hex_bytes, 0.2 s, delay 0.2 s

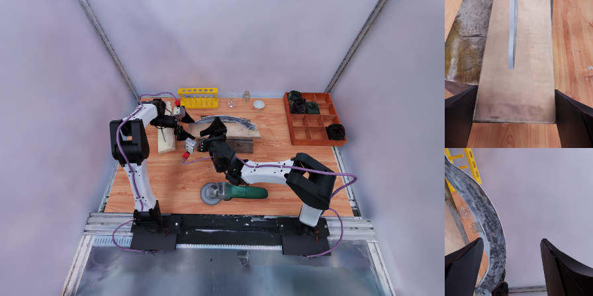R -41 606 462, -37 -2 93, 18 -98 5, 65. L -153 740 540, 96 29 2, 1 2 -100, 81. Camera 857, -1 86 51, 100 2 0

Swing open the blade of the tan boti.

7E87CB82D8057D77F04548008008008008008008A9
